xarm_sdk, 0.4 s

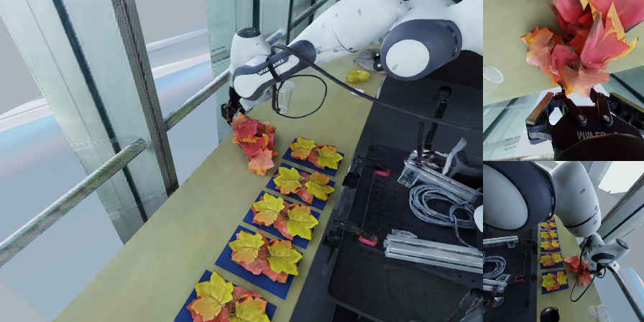R 809 -129 71, 20 -9 -98, 30 95 -3, 59. Camera 345 637 682, 37 -64 -68, -87 -50 0
arm.set_servo_cartesian([808.7, -128.7, 70.8, -178.5, 12.5, 162.9])
arm.set_gripper_position(554)

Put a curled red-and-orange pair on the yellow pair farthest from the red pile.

arm.set_servo_cartesian([793.7, -99.3, 140.1, -178.4, 12.0, 162.7])
arm.set_gripper_position(381)
